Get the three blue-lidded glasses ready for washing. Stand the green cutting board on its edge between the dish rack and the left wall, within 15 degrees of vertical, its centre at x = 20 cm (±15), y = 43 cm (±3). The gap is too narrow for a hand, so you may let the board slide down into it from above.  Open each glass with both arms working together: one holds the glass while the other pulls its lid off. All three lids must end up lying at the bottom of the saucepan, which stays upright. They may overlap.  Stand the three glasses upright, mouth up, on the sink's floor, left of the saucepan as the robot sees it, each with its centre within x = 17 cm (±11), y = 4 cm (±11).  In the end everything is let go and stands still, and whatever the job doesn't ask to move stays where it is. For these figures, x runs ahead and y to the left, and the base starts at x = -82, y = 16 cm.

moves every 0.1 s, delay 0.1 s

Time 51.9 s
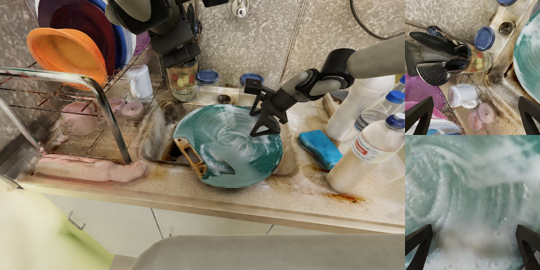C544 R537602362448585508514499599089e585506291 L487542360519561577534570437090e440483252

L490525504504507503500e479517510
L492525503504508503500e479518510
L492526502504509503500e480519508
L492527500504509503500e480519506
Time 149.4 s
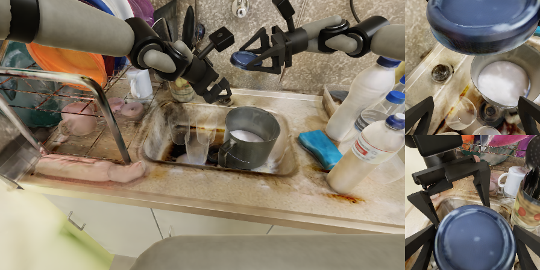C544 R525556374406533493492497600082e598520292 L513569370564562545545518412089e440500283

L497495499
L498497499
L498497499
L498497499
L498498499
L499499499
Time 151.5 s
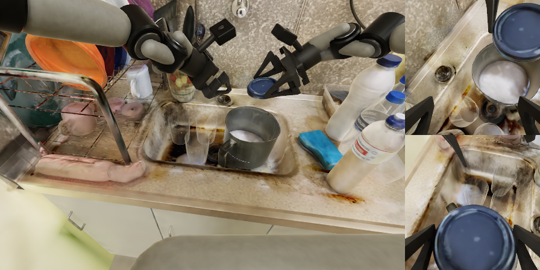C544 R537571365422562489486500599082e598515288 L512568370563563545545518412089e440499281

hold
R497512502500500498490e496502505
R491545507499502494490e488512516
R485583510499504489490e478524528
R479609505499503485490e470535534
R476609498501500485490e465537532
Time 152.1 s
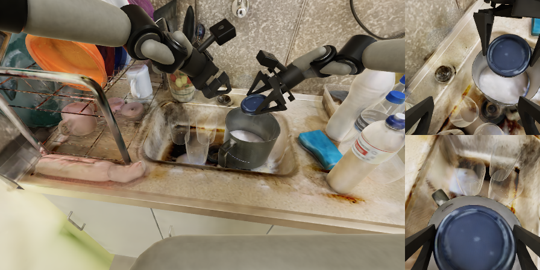C544 R534600368432573491490503599082e592521295 L512568370563563545545518412089e440499281

R476584497504498487490e467531525
R483550498504497492490e477520515
R490516503503499498490e490507506
R500501505
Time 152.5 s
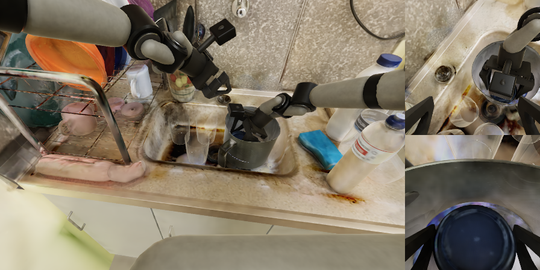C544 R527624366442581492488502599082e582531302 L512568370563563545545518412089e440499281

R501499503
R501499502
R501499502
R500499502
hold
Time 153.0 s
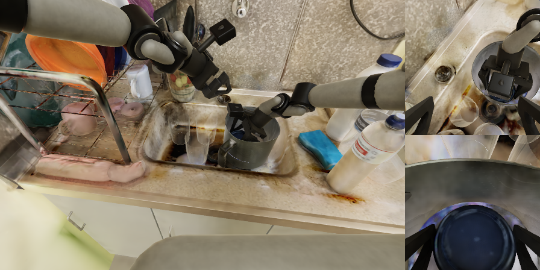C544 R527624367442581492488501599082e582531303 L512568370563563545545518412089e440499281

hold
hold
R501499500500500500514
R500499500500500500509
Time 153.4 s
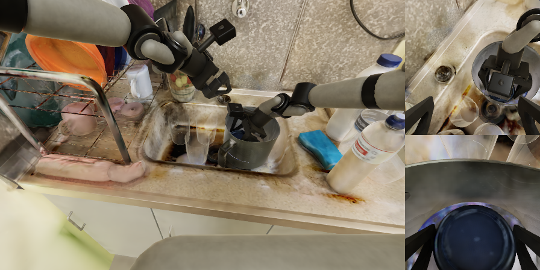C544 R527624367442581493488500599082e582531303 L512568370563563545545518412089e440499281

R500499500500500500508
hold
hold
hold
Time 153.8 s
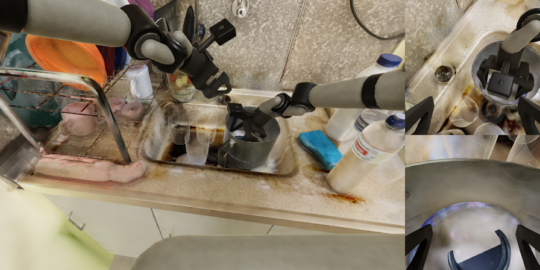C544 R527624367442581493488500599089e583530302 L512568370563563545545518412089e440499281

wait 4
R503486502499501502500e505494497
R508450504497502508500e518482489
R513404506496501516500e532467477
R520373506499499518500e538458467
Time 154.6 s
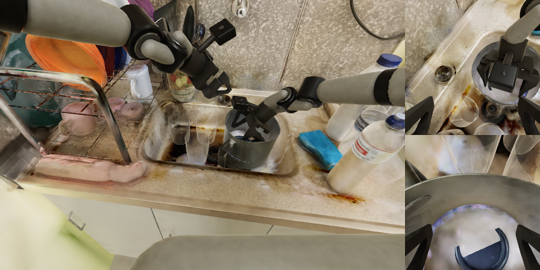C544 R528606367433573490488503599089e588525298 L512568370563563545545518412089e440499281

R523377497501497515500e534461463
R518417490501497510500e522474472
R509467492500499504500e509489487
R500499493
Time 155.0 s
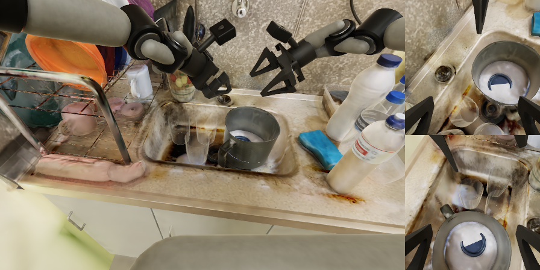C544 R536569367423563491486497599089e598514288 L512568370563563545545518412089e440499281

R496503495
R497501498
R497500498
R497500498
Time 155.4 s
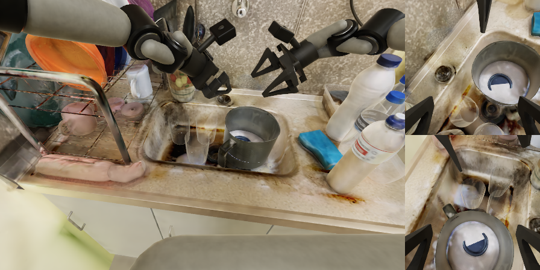C544 R536570367423563490486498599089e599513287 L512568370563563545545518412089e440499281

R499500498
hold
hold
hold
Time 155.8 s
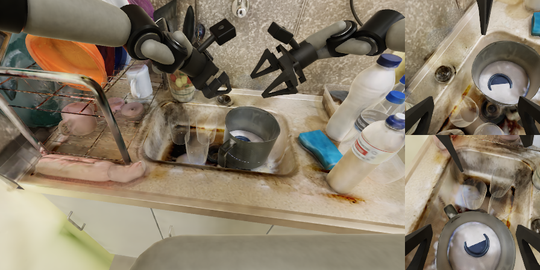C544 R535570366423563489485499599089e599514288 L512568370563563545545518412089e440499281

hold
hold
hold
hold
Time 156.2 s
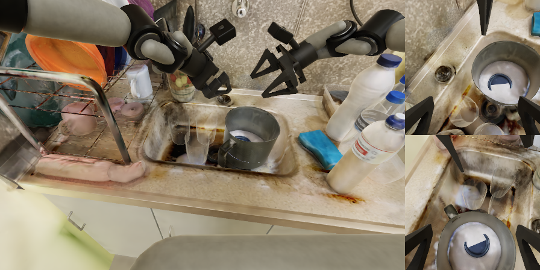C544 R535570366423562489485499599089e599514288 L512568370563563545545518412089e440499281

hold
hold
hold
hold
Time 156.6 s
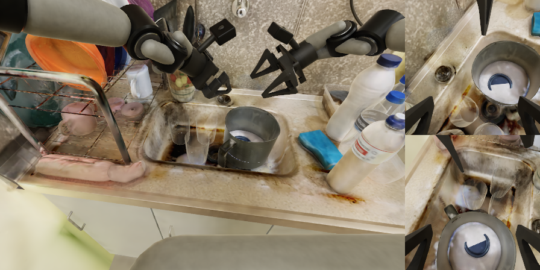C544 R535570366423562489485499599089e599514288 L512568370563563545545518412089e440499281

hold
hold
hold
hold
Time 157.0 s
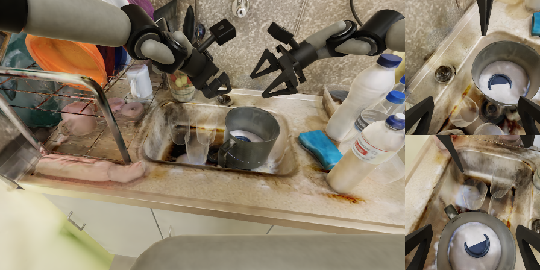C544 R535570366423562489485499599089e599514288 L512568370563563545545518412089e440499281

done
